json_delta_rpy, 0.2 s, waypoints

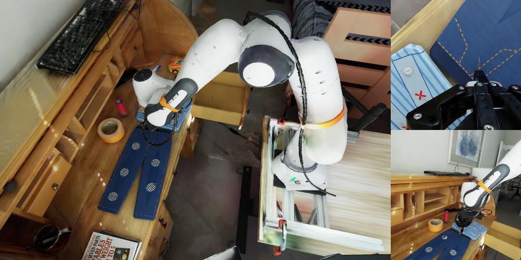R 612 -68 204, 0 1 -100, 66 75 1, 0. Camera 315 458 1109, 11 -52 -85, -98 -20 0

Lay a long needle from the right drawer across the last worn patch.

{"arm": {"position": {"x": 37.5, "y": 31.0, "z": -9.1}, "rotation": {"roll": -1.0, "pitch": 0.5, "yaw": -7.0}}}
